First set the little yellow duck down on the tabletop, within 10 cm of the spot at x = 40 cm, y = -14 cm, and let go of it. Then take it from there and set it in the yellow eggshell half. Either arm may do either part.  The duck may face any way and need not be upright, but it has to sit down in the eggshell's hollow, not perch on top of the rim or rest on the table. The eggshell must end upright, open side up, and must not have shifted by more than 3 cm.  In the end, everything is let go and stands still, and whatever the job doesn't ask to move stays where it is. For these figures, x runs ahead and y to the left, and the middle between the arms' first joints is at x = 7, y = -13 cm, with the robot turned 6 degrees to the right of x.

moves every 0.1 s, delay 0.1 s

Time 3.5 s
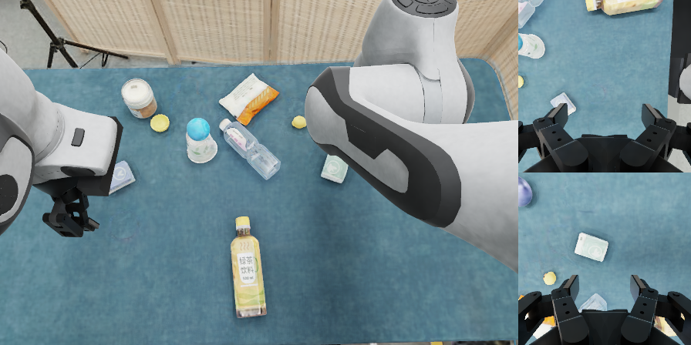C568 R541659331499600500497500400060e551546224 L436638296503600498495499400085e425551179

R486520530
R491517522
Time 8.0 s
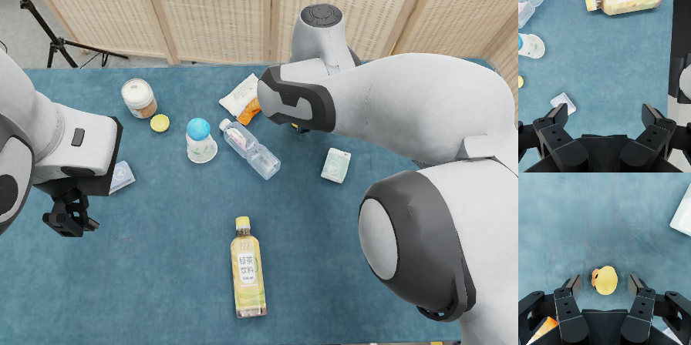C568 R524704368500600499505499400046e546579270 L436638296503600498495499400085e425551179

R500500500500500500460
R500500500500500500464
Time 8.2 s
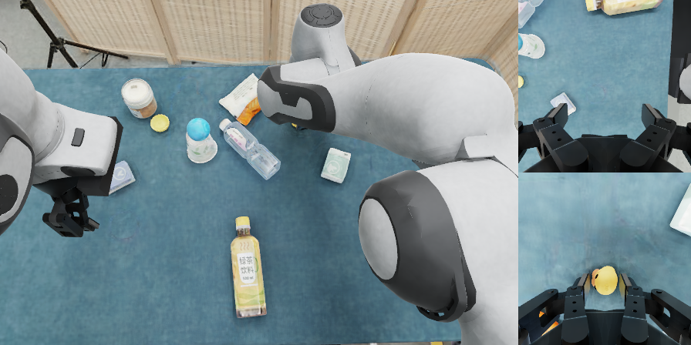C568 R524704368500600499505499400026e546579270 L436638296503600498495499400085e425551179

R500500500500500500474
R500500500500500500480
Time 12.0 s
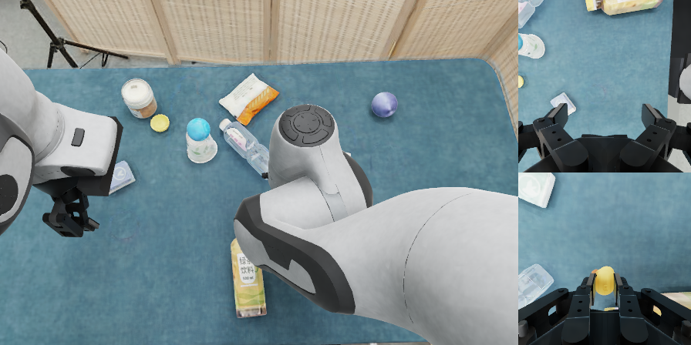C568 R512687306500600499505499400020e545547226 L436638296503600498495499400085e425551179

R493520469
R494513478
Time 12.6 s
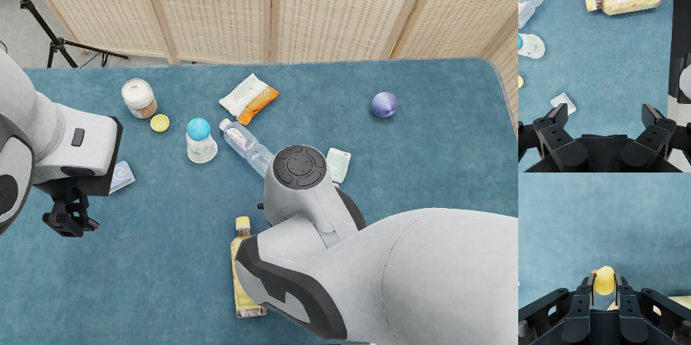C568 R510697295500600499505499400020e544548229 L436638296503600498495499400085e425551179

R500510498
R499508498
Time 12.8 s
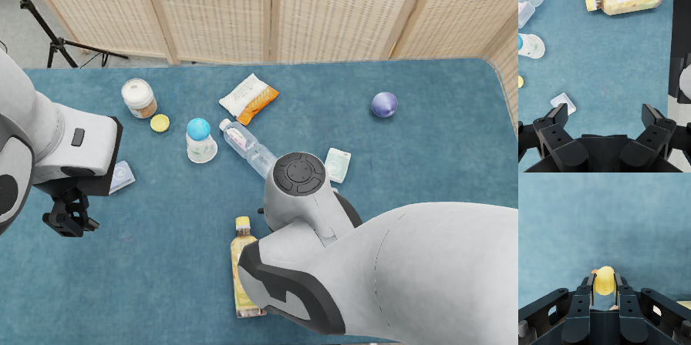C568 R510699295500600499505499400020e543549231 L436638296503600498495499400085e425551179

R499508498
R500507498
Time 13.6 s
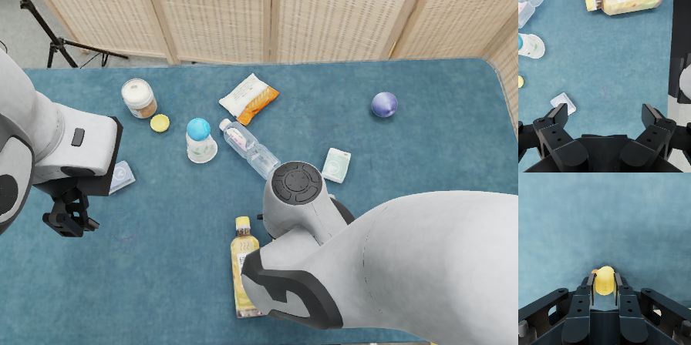C568 R510704294500600499505499400020e542550235 L436638296503600498495499400085e425551179

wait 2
R501499499501500500539 L500500500500500500475
R501498499501500500539 L500500500500500500475
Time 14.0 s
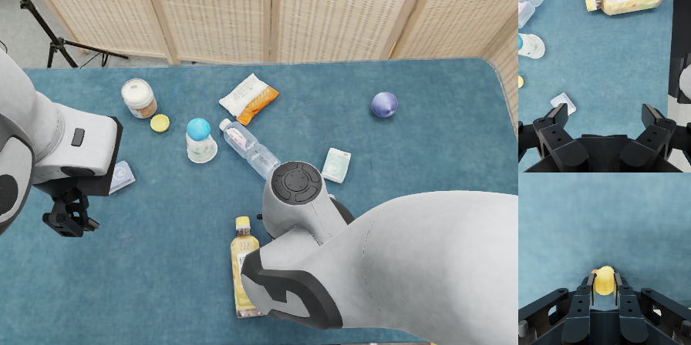C568 R510704294500600500505500400021e542550234 L436638296503600498495499400082e425551179

R500498499500500500539 L500500500500500500478
R500498500500500500530 L500500500500500500487
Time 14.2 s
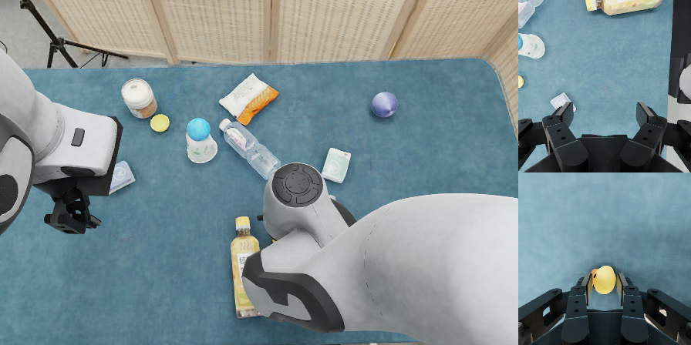C568 R510703294500600500505500400040e542550234 L436638296503600498495499400064e425551179

R499495500500500500520
R500491500500500500511
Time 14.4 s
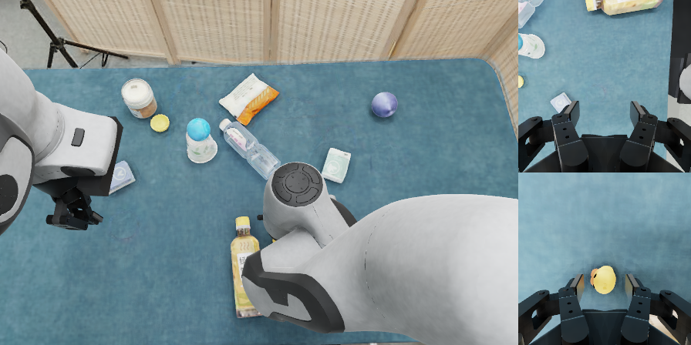C568 R510703294500600500505500400059e543550233 L436638296503600498495499400060e425551179

R500481499
R500473499
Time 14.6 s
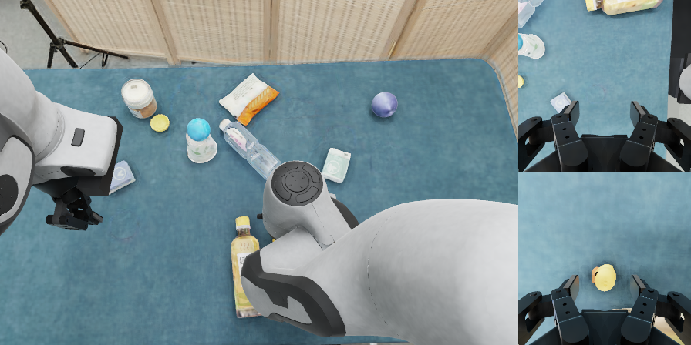C568 R510700294500600500505500400060e543548230 L436638296503600498495499400060e425551179

R504466498
R508465497499501500500
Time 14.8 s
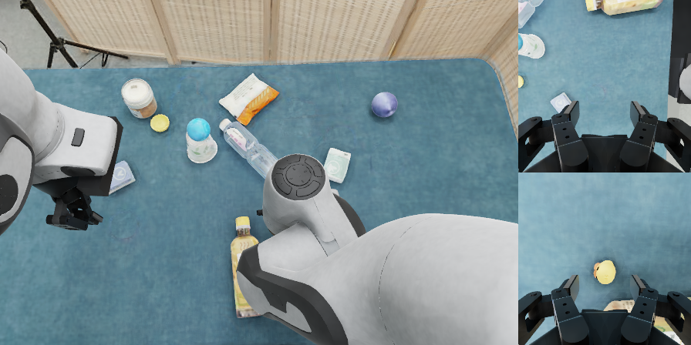C568 R510693294500600501505500400060e544546223 L436638296503600498495499400060e425551179

R509472497
R512474497499502500500 L510506500
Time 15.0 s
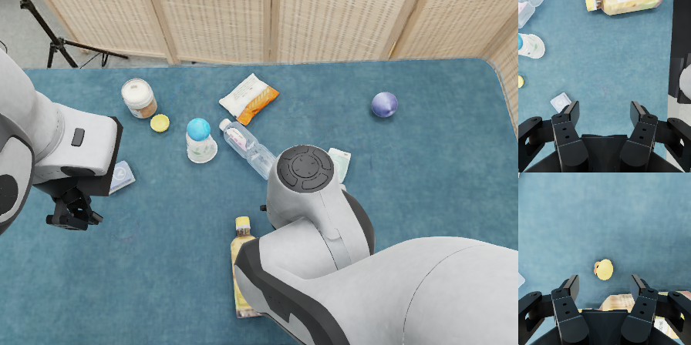C568 R512686294500600500504500400060e546544216 L436638296503600498495499400060e425551179

R515473496500503501500 L521511499
R520468496500503501500 L528516500
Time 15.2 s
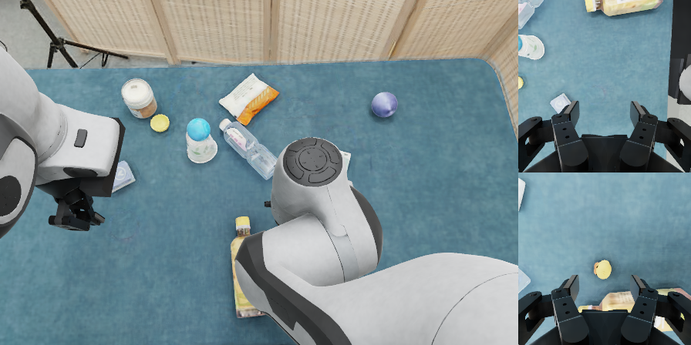C568 R515681293500600500502500400060e547543209 L440640295503600498494498400060e425550179

R514477496 L519511501
R515481495499501500500 L519511501500498500500
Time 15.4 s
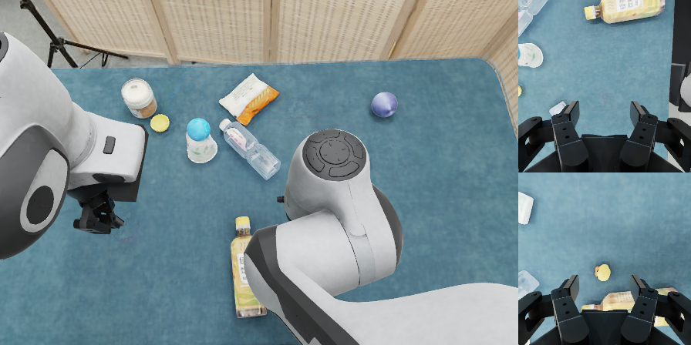C568 R519674292500600500500500400060e549543203 L445643295503600498494498400060e425550181

R519480496499502500500 L526514500
R525471495500503500500 L535520499501498501500
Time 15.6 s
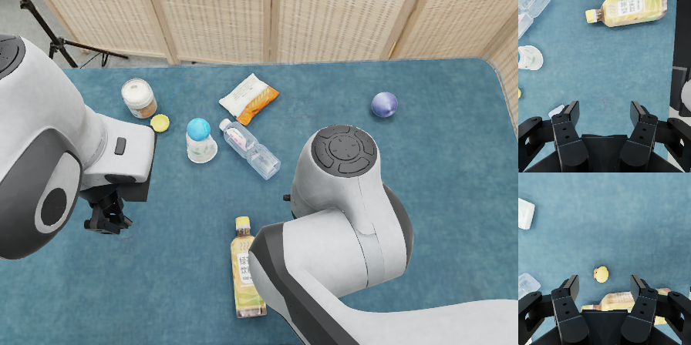C568 R522671292500600500499500400060e550543197 L449645295503600498496498400060e426549182

R516478496 L524515501
R516483495500501500500 L522513501
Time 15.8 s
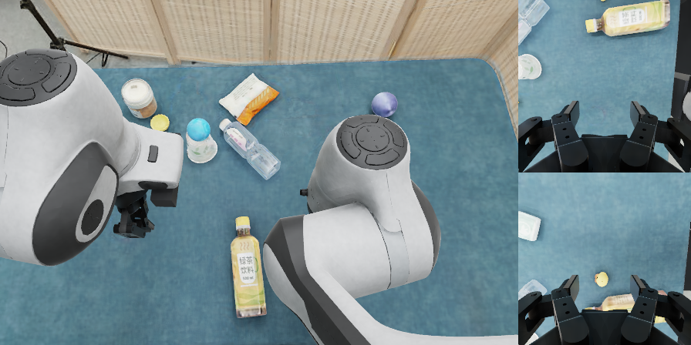C568 R526665291500600501497501400060e551544192 L455649295502600499497499400060e426548185

R521481496499502500500 L526514500
R528472496500503500500 L534520499500498500500
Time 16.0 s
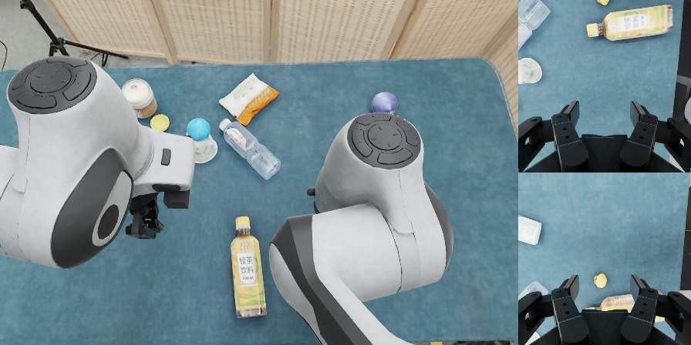C568 R530662291500600500495500400060e552544187 L460651295502600499497499400060e427547187

R518479496 L524515500
R517483496500501500500 L521513501
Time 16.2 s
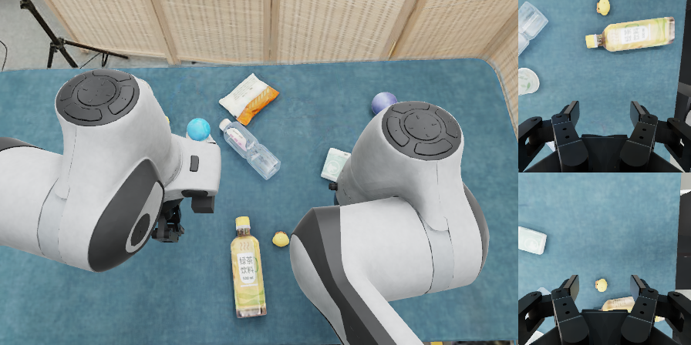C568 R535656290500600501493501400060e553545182 L466655295502600499499499400060e428546190

R522482496499502500500 L526515501500499500500
R529473495 L534520500500498501500
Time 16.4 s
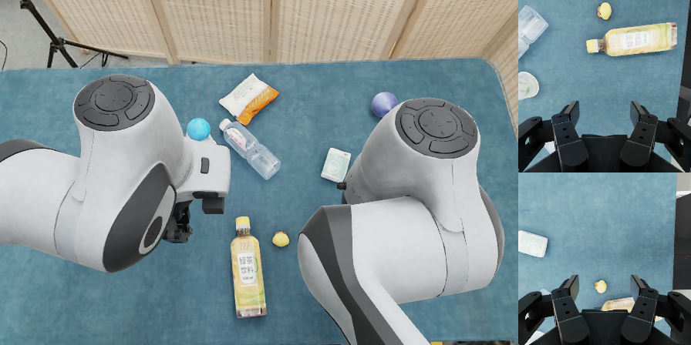C568 R539654289500600500492500400060e553546178 L470657294502600499499499400060e429545194

R519480496500501500500 L524515501
R517484496500502500500 L521513501
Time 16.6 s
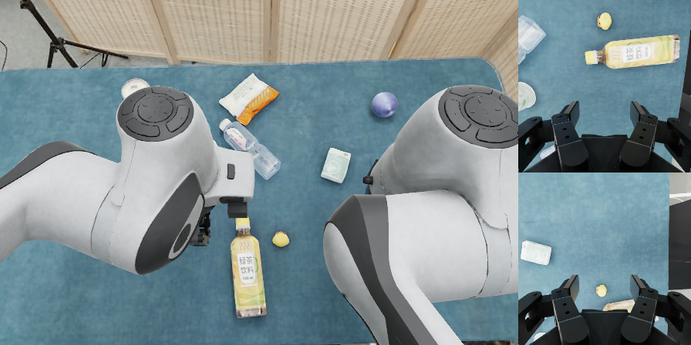C568 R543648288500600500491500400060e554548175 L476662295501600499500499400060e431544198

R523483496 L525516500501499500500
R530474495499502500500 L533522499
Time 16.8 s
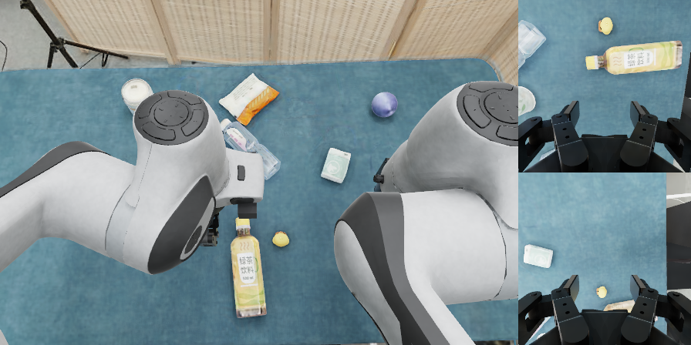C568 R548646288500600500489500401060e554549172 L480664294501600499501499400060e433544202

R520480496 L524516500500498500500
R518484496 L520514502
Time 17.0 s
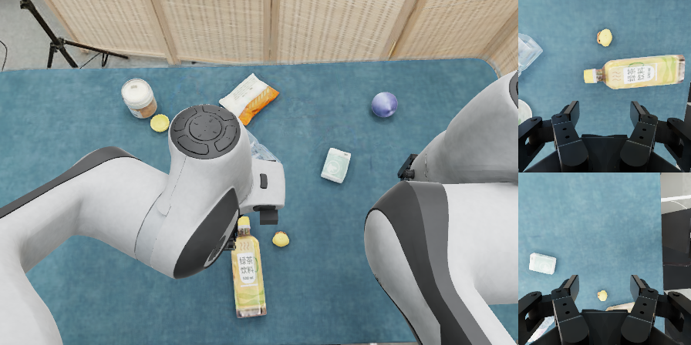C568 R553640287500600500488500401060e554550170 L486669294501600499502499400060e435543207

R522483496 L523517501
R530475494 L531524500501499500500
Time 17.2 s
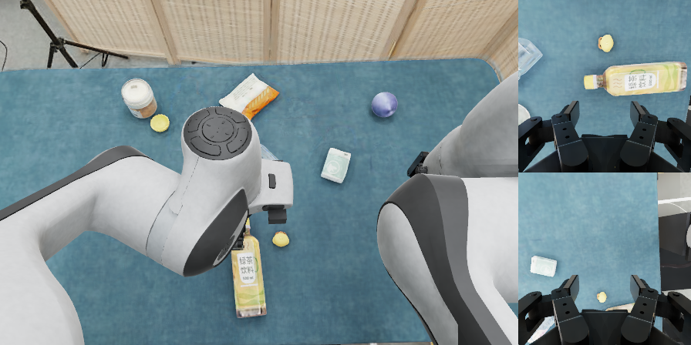C568 R557638286500600500488500401060e553550168 L490671294501600499502499400060e437543212

R520481495 L522518501
R507494498 L519516502501498501500
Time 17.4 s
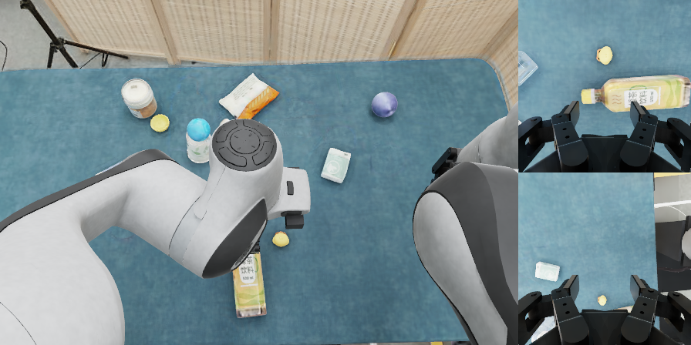C568 R562632285500600500488500401060e553551166 L496676294501600500503500400060e439543217

L521520501
L528526500
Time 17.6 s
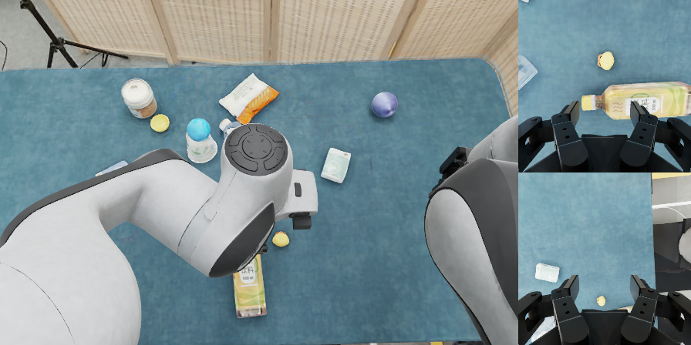C568 R562633285500600499488499401060e553551166 L499679294500600500504500400060e441544222

L520520501
L512515502
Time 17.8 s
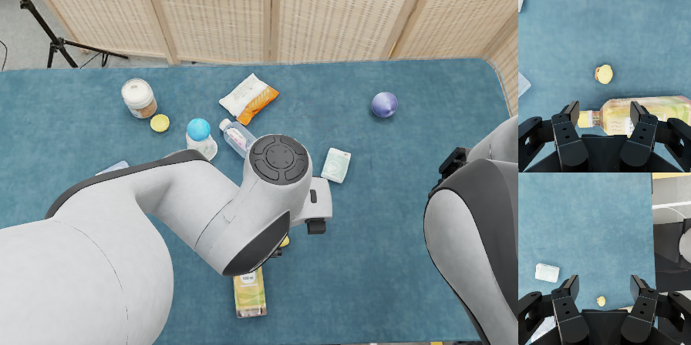C568 R562633285500600500488499401060e553551166 L504685294501600500505500400060e443545228

L509514501
L509518500
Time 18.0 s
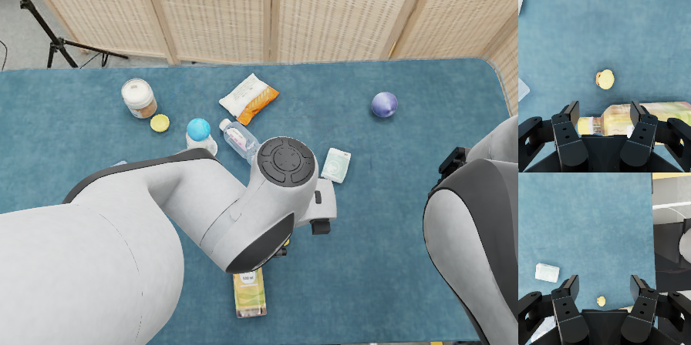C568 R562633285500600499488499401060e553551166 L506687294500600500505500400060e444546232

L508515501
L506509502
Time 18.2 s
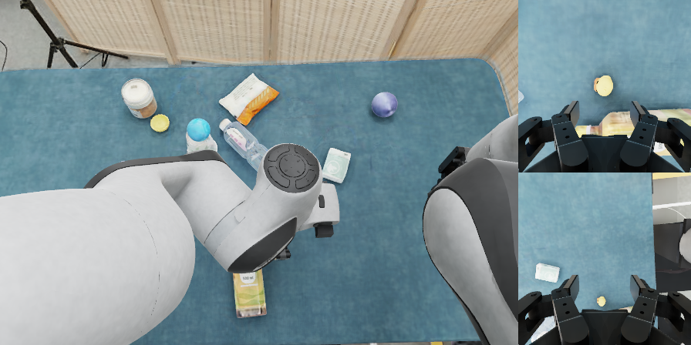C568 R562633285500600499488499401060e553551166 L507690294500600500505500400060e445548236

L505507501
L504508500
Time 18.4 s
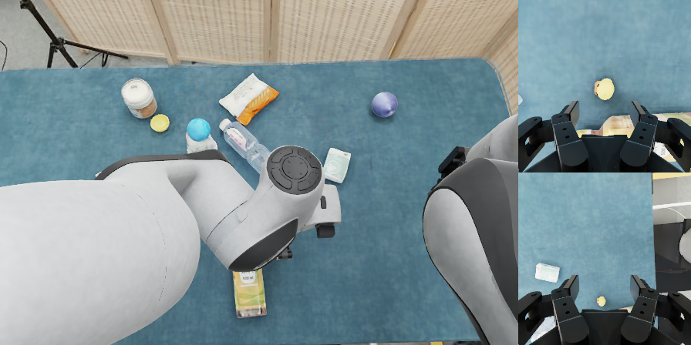C568 R562633285500600499488499401060e553551166 L508691294500600500505500400060e446548238

L504508501
L505507501
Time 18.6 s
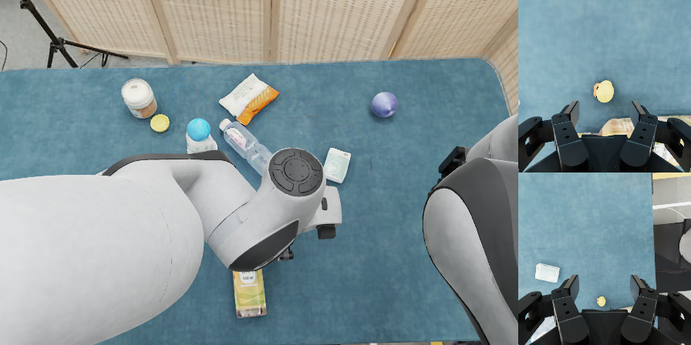C568 R562633285500600499488499401060e553551166 L508693294500600500505500400060e446549239

L505506501
L503505501
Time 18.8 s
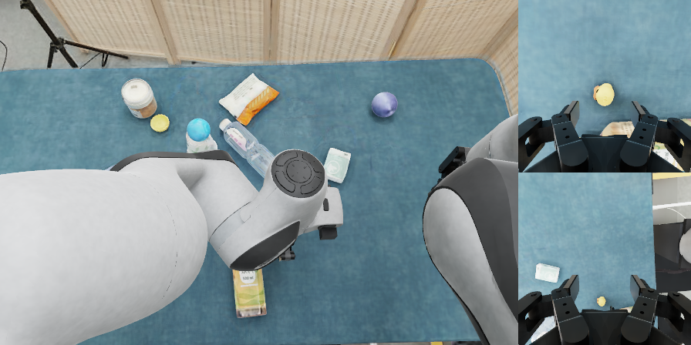C568 R562633285500600499488499401060e553551166 L509694294500600500505500400060e447550241

L501503501
hold
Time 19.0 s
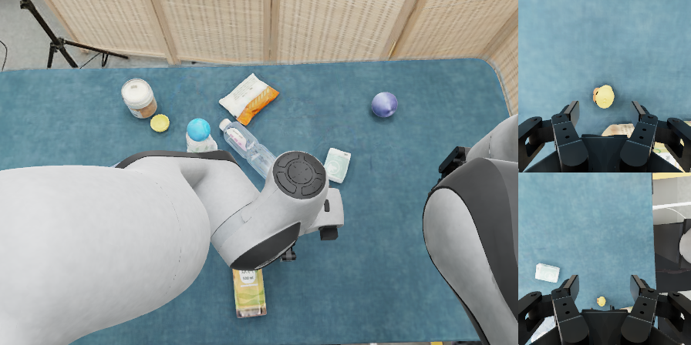C568 R562633285500600499488499401060e553551166 L510695294500600500505500400060e447550242

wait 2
L501507500
L501514501
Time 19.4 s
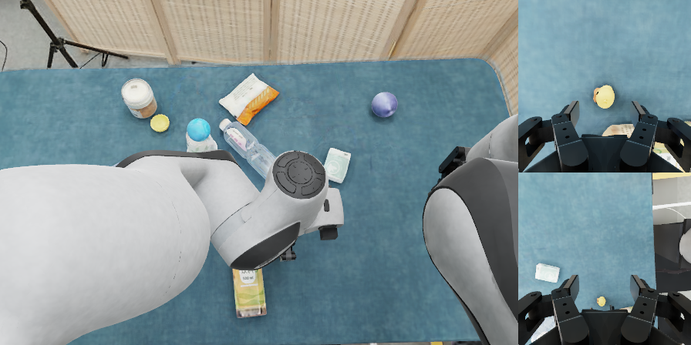C568 R562633285500600499488499401060e553551166 L510695294500600500505500400060e448550243

L501517501
L501513502
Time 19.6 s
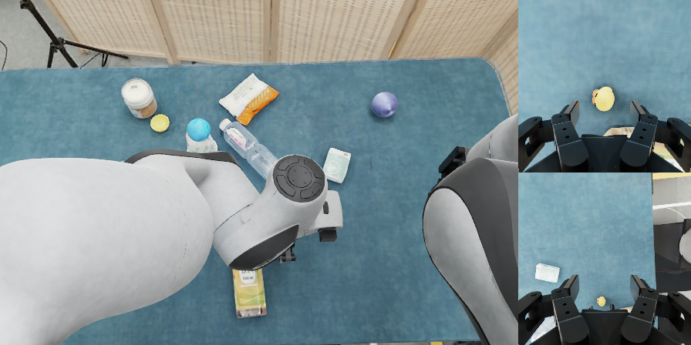C568 R562633285500600499488499401060e553551166 L510699294500600500505500400060e448552245

L501507501
L501506500
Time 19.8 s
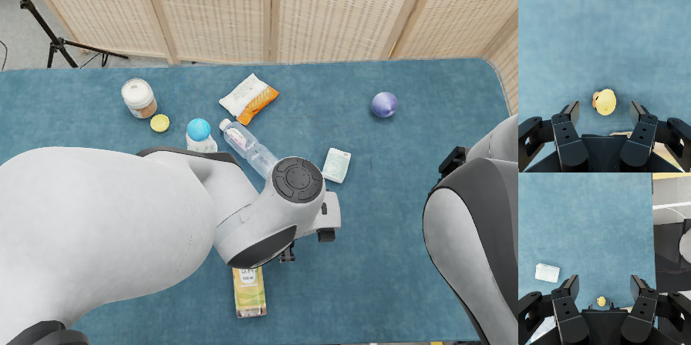C568 R562633285500600499488499401060e553551166 L510701294500600500505500400060e449553247

L501508500
L500509501
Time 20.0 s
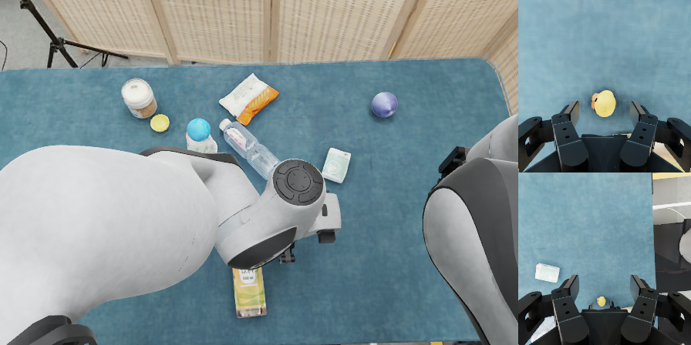C568 R562633285500600499488499401060e553551166 L510702294500600500505500400060e450553248

L501508501
L501504501
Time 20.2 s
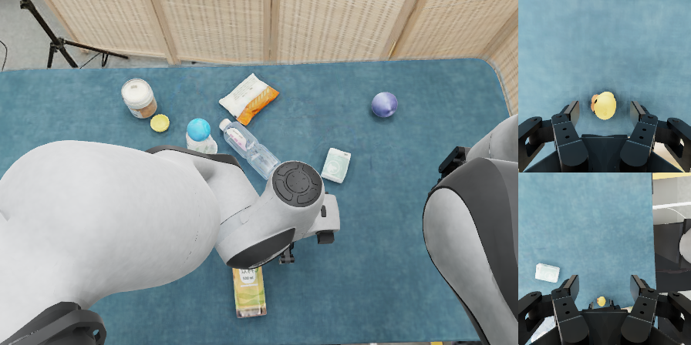C568 R562633285500600499488499401060e553551166 L510704294500600500505500400060e450554249

hold
hold
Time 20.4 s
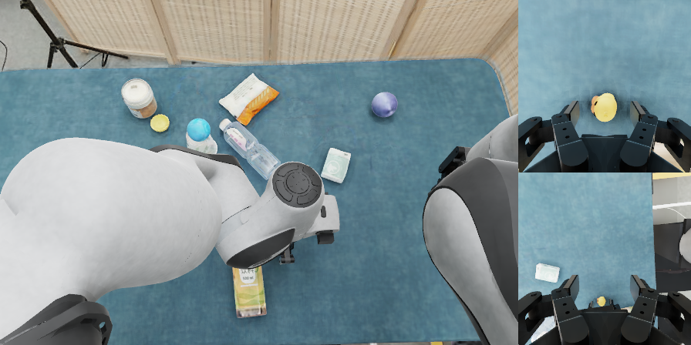C568 R562633285500600499488499401060e553551166 L510704294500600500505500400060e451554250

hold
hold
L500500500500499500460
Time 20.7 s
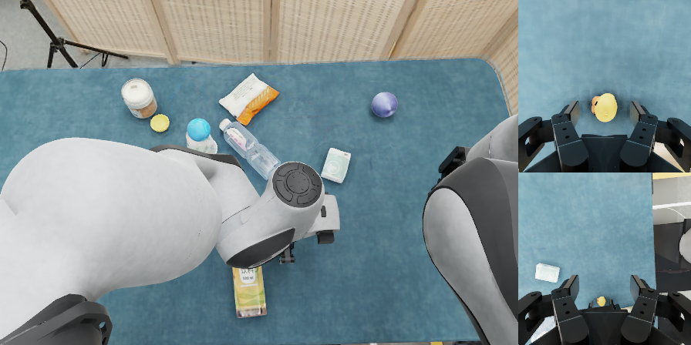C568 R562633285500600499488499401060e553551166 L510704294500600500505500400060e451554250

L500500500500499500460
L500500500500500500460
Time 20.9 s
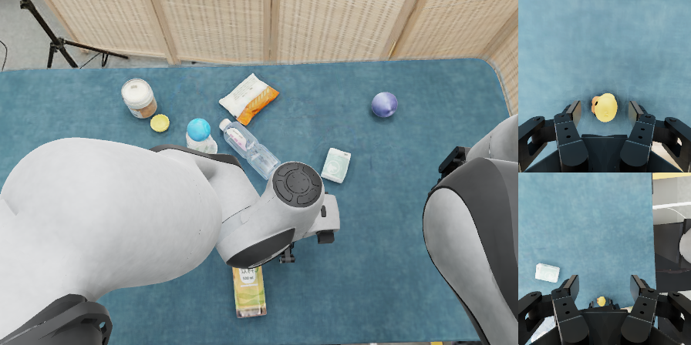C568 R562633285500600499488499401060e553551166 L510704294500600500505500400048e451554250

L500500500500500500460
L500500500500500500461
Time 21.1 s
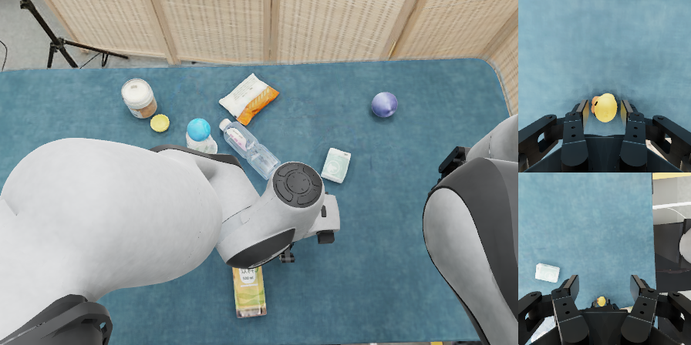C568 R562633285500600499488499401060e553551166 L510704294500600500505500400030e451554250

L500500500500500500470
L500500500500500500479
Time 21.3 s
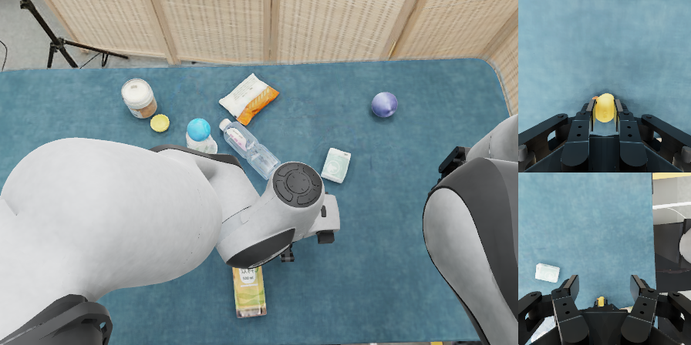C568 R562633285500600499488499401060e553551166 L510704294500600500505500400020e451554250

L500500500500500500480
L500500500500500500480
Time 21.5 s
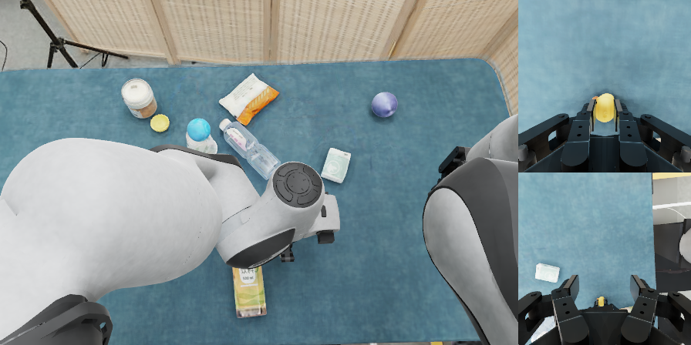C568 R562633285500600499488499401060e553551166 L510704294500600500505500400020e451554249

L500500500500500500480
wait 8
L500492500
L500484500
L498467501499503500490
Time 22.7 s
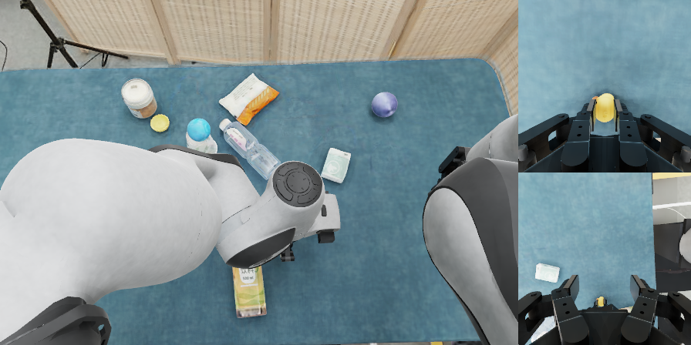C568 R562633285500600499488499401060e553551166 L510702295501600501505501400020e450553247

L495457502499507500490
L487450508499509500490
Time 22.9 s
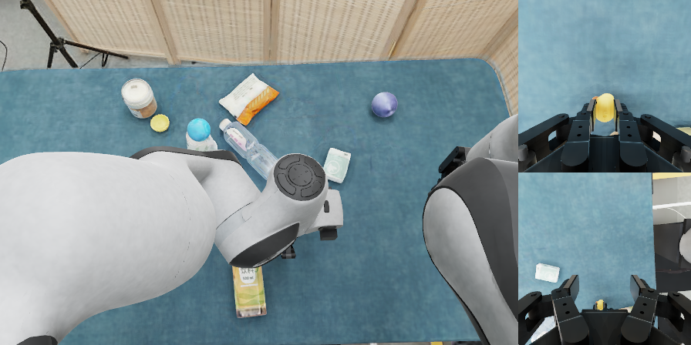C568 R562633285500600499488499401060e553551166 L510693295501600500500500400020e447550241

L481451513500510500490
L475465516499509500490
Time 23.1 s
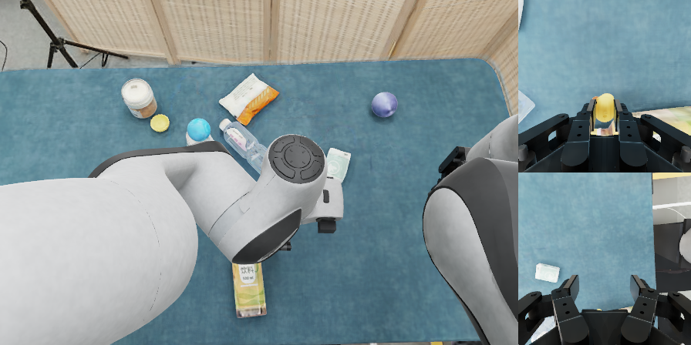C568 R562633285500600499488499401060e553551166 L506683298501600501493501400020e444546232

L474479517499508500490
L473487517499507500490
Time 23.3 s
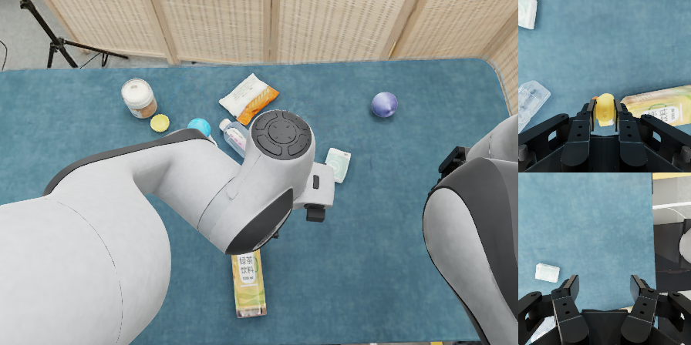C568 R562633285500600499488499401060e553551166 L501678302501600500487500401020e442545228

L484491511500504500490
L481493509499504501490
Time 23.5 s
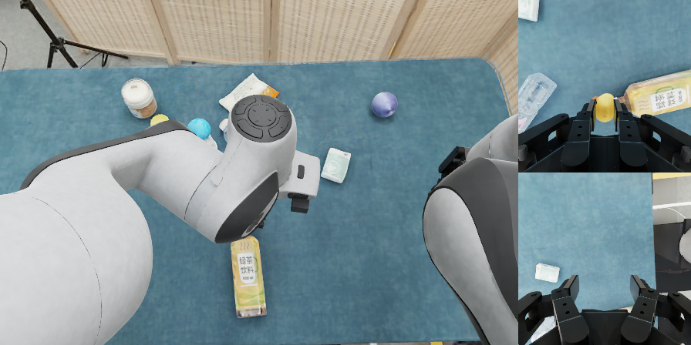C568 R562633285500600499488499401060e553551166 L496675305501600501484501401020e441545226

L477498510499506500490
L465498518500507500490
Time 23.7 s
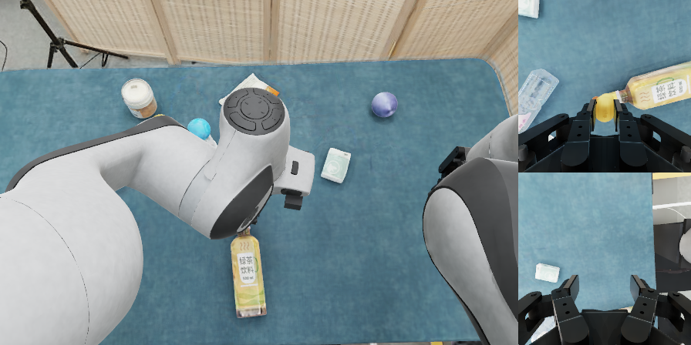C568 R562633285500600499488499401060e553551166 L493675307500600500480500402020e440544226

L477498512500505500490
L481500507500505500490
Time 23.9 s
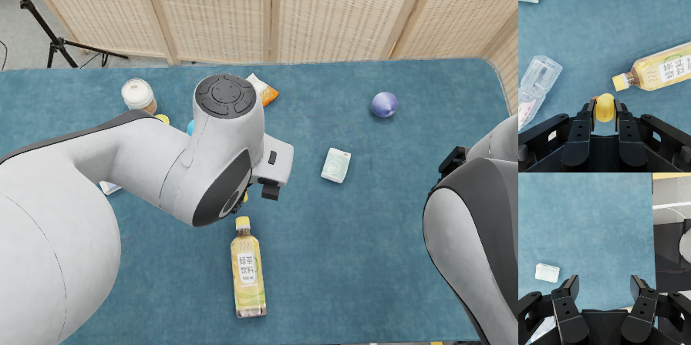C568 R562633285500600499488499401060e553551166 L486674311501600500476500403020e439544226

L476500510500506500490
L463500516500506500490
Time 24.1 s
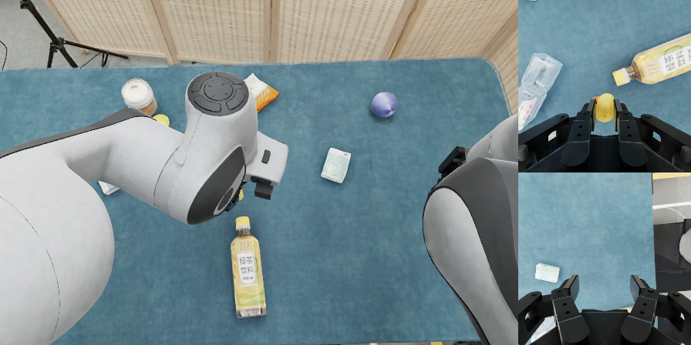C568 R562633285500600499488499401060e553551166 L482674312501600500471500404020e438544226

L476500510500504500490
L481501508500505500490
